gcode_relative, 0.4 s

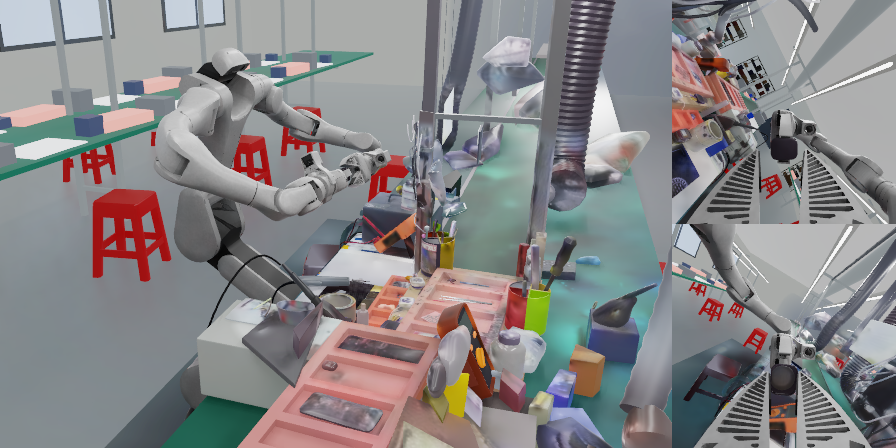R 349 23 332, -4 99 -12, 86 10 50, 34. L 349 77 322, 5 -99 12, -45 9 89, 55. Camera 964 -1731 859, -32 88 -34, 94 34 0

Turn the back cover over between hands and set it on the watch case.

T1 G91 G1 X0.0 Y0.0 Z0.0 A0.0 B0.0 C0.0 S23.2
T2 G91 G1 X2.2 Y-22.7 Z3.0 A-0.2 B2.7 C-0.6 S56.0
